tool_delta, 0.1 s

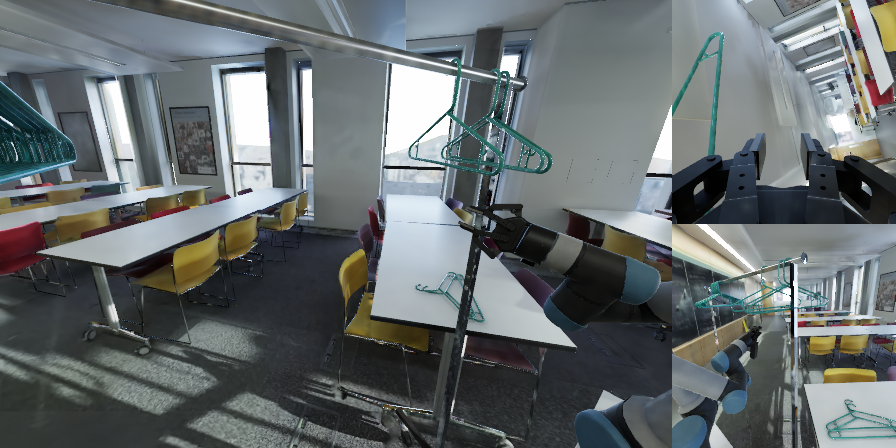R 319 156 572, -75 -24 61, -39 91 -12, 30. Camera 681, 0 29 96, 100 -1 0

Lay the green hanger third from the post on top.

R460469493531475512499
